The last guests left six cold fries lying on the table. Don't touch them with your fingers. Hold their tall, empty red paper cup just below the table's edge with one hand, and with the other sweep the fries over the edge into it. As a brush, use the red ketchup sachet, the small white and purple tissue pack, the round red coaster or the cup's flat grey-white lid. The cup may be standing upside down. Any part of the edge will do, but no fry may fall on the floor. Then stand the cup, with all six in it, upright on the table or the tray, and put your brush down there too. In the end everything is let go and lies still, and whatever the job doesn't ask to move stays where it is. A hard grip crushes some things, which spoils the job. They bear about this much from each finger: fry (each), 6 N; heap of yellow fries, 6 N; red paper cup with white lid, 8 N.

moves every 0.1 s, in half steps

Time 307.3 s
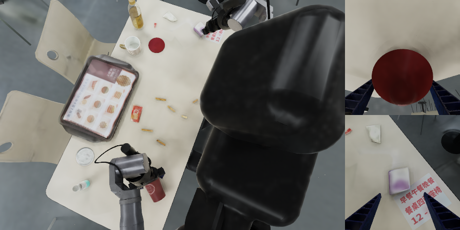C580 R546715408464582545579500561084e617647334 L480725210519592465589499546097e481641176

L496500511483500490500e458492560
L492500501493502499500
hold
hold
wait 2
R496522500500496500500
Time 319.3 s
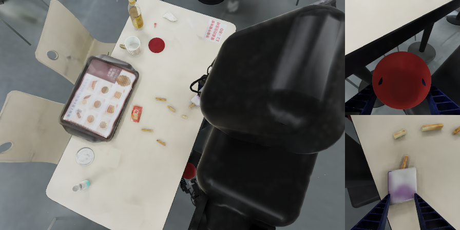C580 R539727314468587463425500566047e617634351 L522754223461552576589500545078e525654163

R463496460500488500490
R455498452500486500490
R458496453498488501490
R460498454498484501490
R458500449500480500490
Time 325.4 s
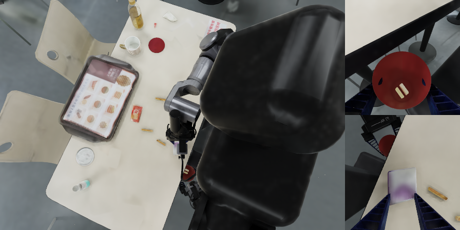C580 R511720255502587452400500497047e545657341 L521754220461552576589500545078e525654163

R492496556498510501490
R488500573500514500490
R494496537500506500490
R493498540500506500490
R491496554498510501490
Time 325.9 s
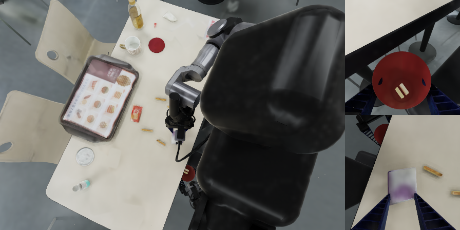C580 R509720269498587452400500505047e551654351 L521754220461552576589500545078e525654163

R486500574500514500490
R493496540500506500490
R492498541501506502490
R489498555498510501490
R486500572500512500490
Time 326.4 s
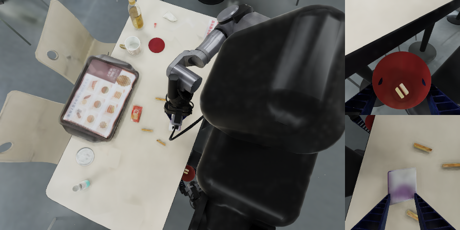C580 R507719284494587452401500514047e558648360 L521754220461552576589500545078e525654163

R489500544500508500490
R489500544500508500490
R486498558500510500490
R482502573503512501490
R488500542500508500490
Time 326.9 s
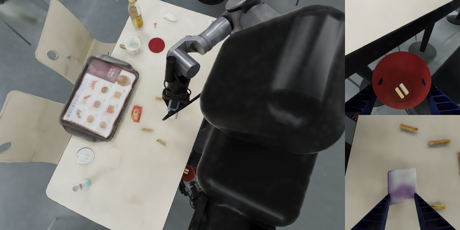C580 R503719298490587453402500522047e563643366 L521754220461552576589500545078e525654163

R491502543500508500490
R486500558498510501490
R483502575500512500490
R487500545502508499490
R489500544502508499490
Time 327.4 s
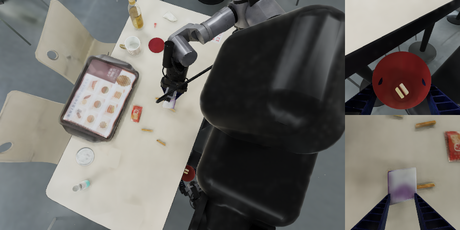C580 R500719311487587453404501529047e566638369 L521754220461552576589500545078e525654163

R484500559501510502490
R481502576501514502490
R491502543500508500490
R491504543502508499490
R486506554500508500490
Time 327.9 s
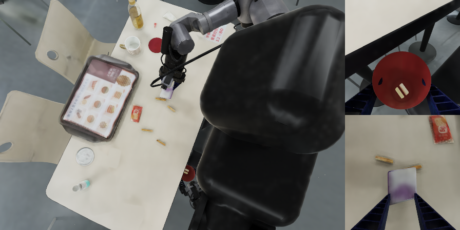C580 R497720323483587454407500535047e568635371 L521754220461552576589500545078e525654163

R490524542500506500490
R497540512
R503534497
R502520499e494498501
R493510479e485498500
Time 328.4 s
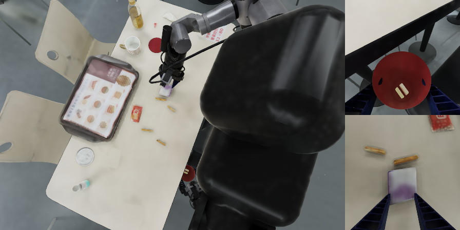C580 R496726327482587455408501538047e567637370 L521754220461552576589500545078e525654163

R486502458
R478498435501492502490
R474498431501484502490
R479496446498486501490
R480498450498484501490
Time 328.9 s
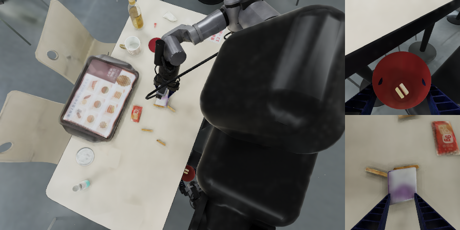C580 R491726313485587453405500530047e558641366 L521754220461552576589500545078e525654163

R479502442500478500490
R479500442500480500490
R484500444500480500490e447500479
R487500436500478500490e444500476
R488498442501480502490
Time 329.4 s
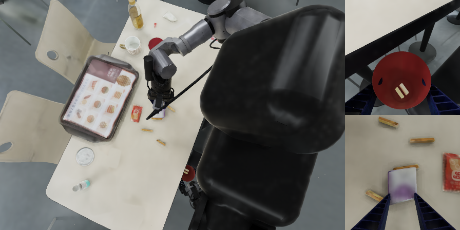C580 R487726299494587451401500513047e546643360 L521754220461552576589500545078e525654163

R492500442503480501490
R496500436502480499490
R498498440500482500490
R502500445500484500490
R504502435500484500490
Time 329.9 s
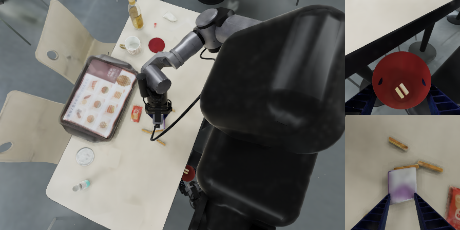C580 R486726282502587451400500496047e536645351 L521754220461552576589500545078e525654163

R504500439500484500490e461494471
R506500443500484500490e461490471
R506500439501484502490
R509500440500486500490
R508500444500484500490
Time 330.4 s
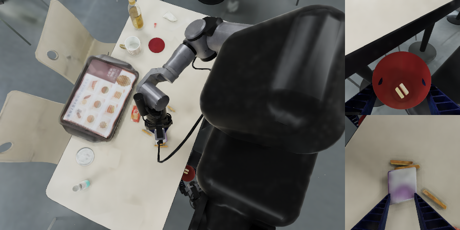C580 R488726266509587452402500482047e527645342 L521754220461552576589500545078e525654163

R510500443501484502490
R507500462500490500490
R507500471502490499490e473484479
R506502469502488499490e470480476
R503500472501490502490
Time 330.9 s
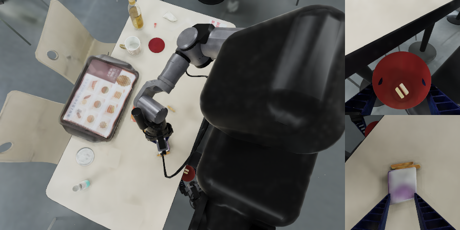C580 R491726256514587453404500471047e521643335 L521754220461552576589500545078e525654163

R498490496
R497480503
R497478503
R498480501e487478510
R498484501e486476508
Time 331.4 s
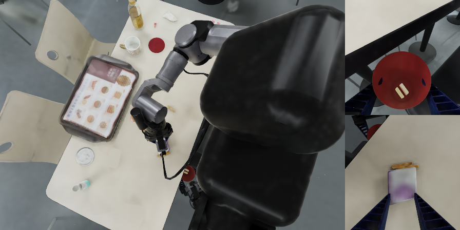C580 R490722256514587454404500471047e520641336 L521754220461552576589500545078e525654163

R499488503
R501488502
R498486501
R498486501
R498492501
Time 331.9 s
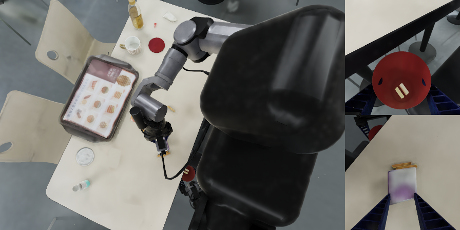C580 R490720256514587454404500471047e519638337 L521754220461552576589500545078e525654163

hold
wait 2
R506498528500506500490 L504500509
R514498557500514500490 L507500516
R519502568500518500490 L507500521
R521500563498516501490 L509500520
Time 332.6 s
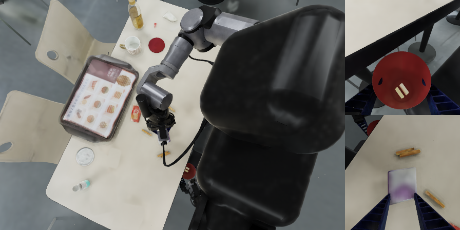C580 R492720268509588453402500480047e525637348 L522754223461552576589500545078e525654164

R519498564498516501490 L509500520
R519498564499518498490 L509500520
R519500564499518498490 L509500520
R519500564498516501490 L509500520
R519500564498516501490 L509500520
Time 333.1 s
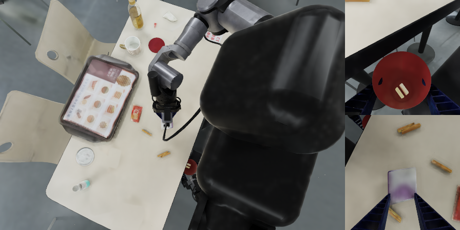C580 R496720285503587452400500495047e537634361 L524754228461552576589500545078e526655164

R519500564500518500490 L505502511
R519500564500518500490 L503502503
R517500564500516500490
R518500566498516501490
R518500566498518501490
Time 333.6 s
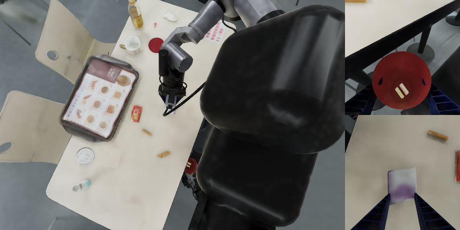C580 R500719302494587452401500511047e551628371 L524754229461552576589500545078e526655165

R520500566499518498490
R517502560499516498490
R516506556500516500490
R510526533500510500490
R504542509
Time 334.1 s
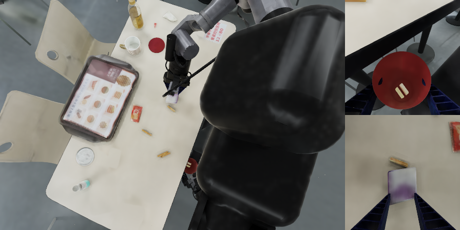C580 R504721317488587453403500524047e561624376 L525754229461552576589500545078e526655165

R501534497
R503522501
R499510478500498500490
R497506453
R491500434498480501490
